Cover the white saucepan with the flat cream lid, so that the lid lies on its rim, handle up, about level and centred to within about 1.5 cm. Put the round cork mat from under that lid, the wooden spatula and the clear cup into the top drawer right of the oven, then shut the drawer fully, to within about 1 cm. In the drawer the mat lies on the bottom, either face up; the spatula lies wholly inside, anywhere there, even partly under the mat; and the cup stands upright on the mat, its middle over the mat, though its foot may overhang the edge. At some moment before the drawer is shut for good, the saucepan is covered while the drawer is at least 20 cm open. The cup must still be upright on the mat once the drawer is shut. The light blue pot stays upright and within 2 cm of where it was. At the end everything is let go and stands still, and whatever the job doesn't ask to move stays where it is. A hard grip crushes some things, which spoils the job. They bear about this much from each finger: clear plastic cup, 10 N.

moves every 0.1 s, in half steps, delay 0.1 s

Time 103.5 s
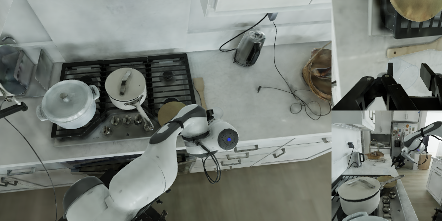C563 R551733353500583556485445582043e461641249

R554496450508502500500
R554496450510502500500
R560496444512502500500
R550498454510502502500
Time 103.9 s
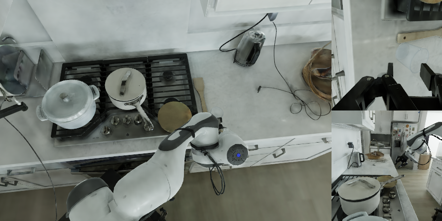C563 R559733344503580560487441580043e462641247

R554506452510500502500
R558512454510500502500
R568516449510502502500
R558516462508500502500
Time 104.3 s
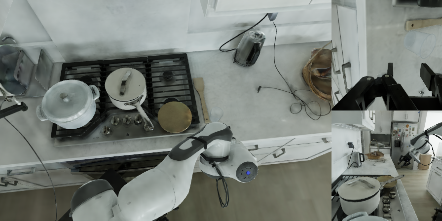C563 R567733335504577564488437577043e464642246

R563520462510500500489
R569524467512500500489
R578530459512502500492
R567528469510500502500
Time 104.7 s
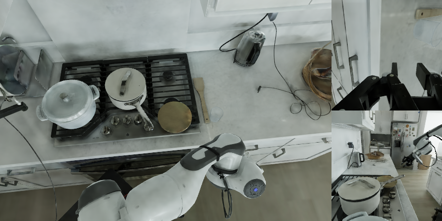C563 R574736327506574568489433574032e467643245

R569534469510500502500
R571540471510500500500
R579546465512502500500
R567540475510500500500
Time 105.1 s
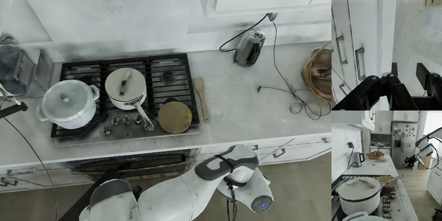C563 R581741320507570571491430570032e472645246

R569546473510500500500
R571550473510500500500
R575556467512500500500
R565548474510500500500
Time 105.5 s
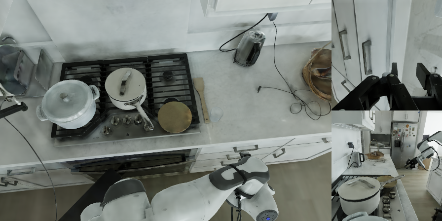C563 R589747314509566574492426567032e479648246

R565556478510500500500
R565564482510500500500
R569574485512502498500
R558562490510500500500
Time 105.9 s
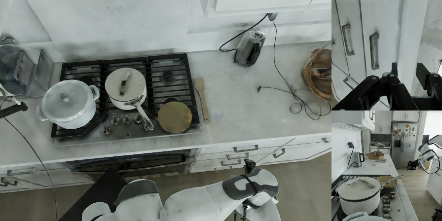C563 R595755309511563577493423563032e487652247

R554572500512500500500
R550578514512500500500
R549590522514502499500
R541576522510500498500
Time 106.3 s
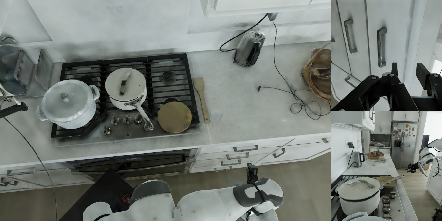C563 R601765307512558580494420559032e494658247

R535580529510500498500
R533580537512500498500
R530588545514502499500
R527574537510500500500
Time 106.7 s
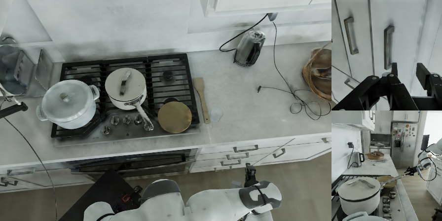C563 R603775310514554583495417555032e501665249

R528576545508500500500
R532574553508500498500
R534578565508500498500
R530566553
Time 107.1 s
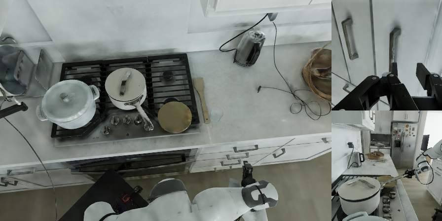C563 R604785316515550585496414551032e506672251

R532566561
R535562567
R535560573
R533558571
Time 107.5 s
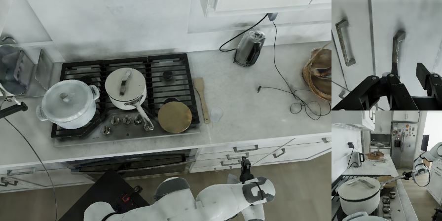C563 R606792324514547587496412548032e510680253

R530554565
R528550555
R526544545
R525536533
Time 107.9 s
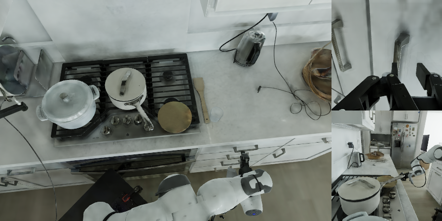C563 R607796332514547587494413548032e512685257

R523532529
R521530527
R519530527
R517532529
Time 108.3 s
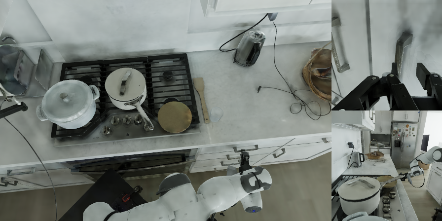C563 R609798335514547587493413548032e513688258

R515534529
R515532529
R513530523
R513526519
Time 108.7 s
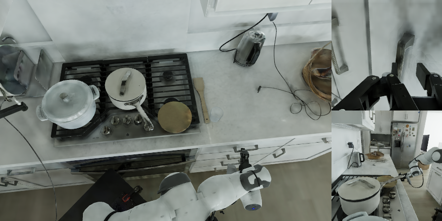C563 R609799338514547587493413548032e514690259

R511524514496504504468
R512522512496504504468
R510520512498504504471
R507514518500502504480
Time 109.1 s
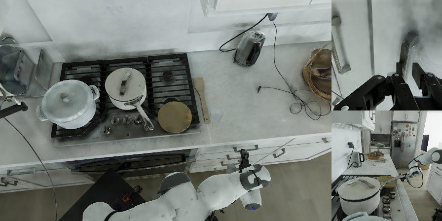C563 R610801337515548586494413549015e514691259

R507506522500500502490
R503504524e499514514
R501508524
R499512522
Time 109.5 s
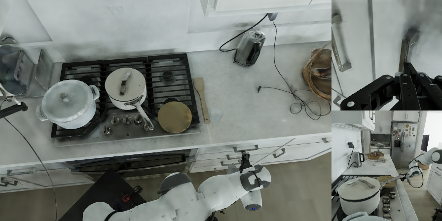C563 R611800337516548586494413549000e514691259

R497514520
R495514520
R495514520
R495514520
R495514520
R495514520
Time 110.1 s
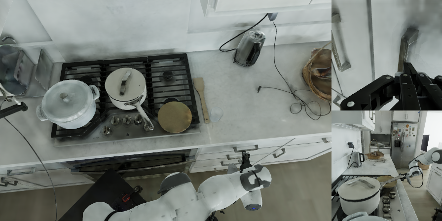C563 R611800337516548586494413549000e514691259

R495514520
R495514520
R495514520
R495514520
R495514520
R495514520
R495514520
R495514520498498502534
R495514520498498502534
R495514520498498502531
R493518518498498504522
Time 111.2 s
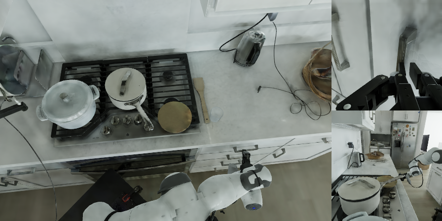C563 R611800337516547586494413549016e514691259

R493520514498498504513
R496518508498500502505
R502514502
R506506494
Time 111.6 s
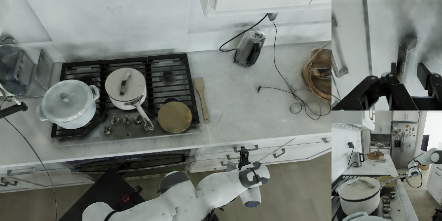C563 R610802340515548587495413549034e514692261

R510500490
R508496490
R504496492
R500498496
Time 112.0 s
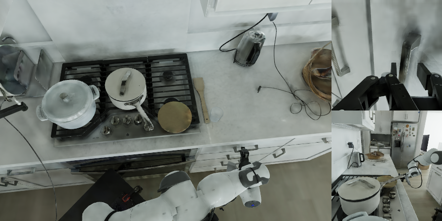C563 R611802340516548586495413550034e514693261

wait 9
R496502500
R496506500
R496504500500500500466
R498504500500500500466
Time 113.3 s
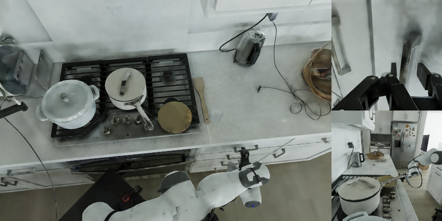C563 R611802339516549586495413550033e514693261

R498502500500500500469
R498502500500500500478
R500496504502498500488
R500496504502498500488
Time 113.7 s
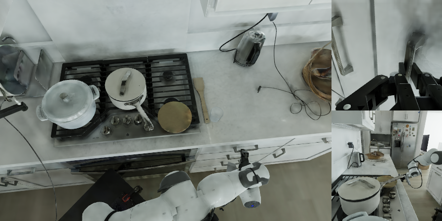C563 R611803339516549586495414551013e514693261

R500496504502498500488
R500496504
R500496504
R500496504
R500496504
R500496504
R500496504
R500496504
R500496504
R500496504
R500496504
R500496504
R500496504
R500496504
R500496504
R501496480
R504496456
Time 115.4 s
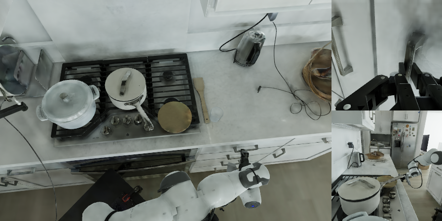C563 R611803339515549586495414550013e514694260

R507494426
R510494398
R511494380
R513494366
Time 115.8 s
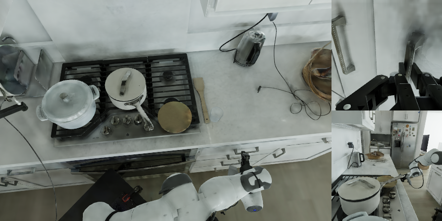C563 R611803334513547587495412548013e515694258

R513494358496504496490
R514494356494506496490
R512494384494506496490
R512494386492506496490
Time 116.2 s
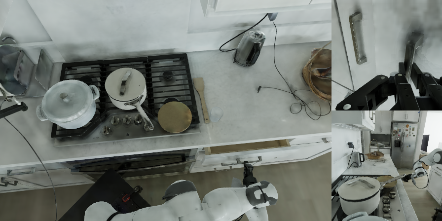C563 R613803320512546588496412547013e517693252

R512494386492506496490
R513494380492506496490
R512494398494508494490
R512494390494508494490
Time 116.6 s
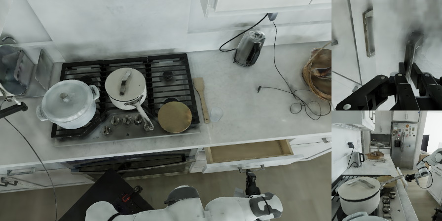C563 R614803308511546588496412547013e518692247

R515494382494508494490
R515494374494508494490
R512494392492508494490
R514494386494506494490
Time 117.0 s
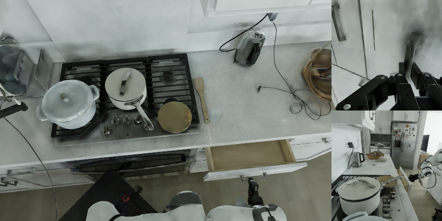C563 R615803297512546588496412547013e518692243

R515494382494506496490
R515494376494506496490
R514494396494506496490
R514494394496506496490
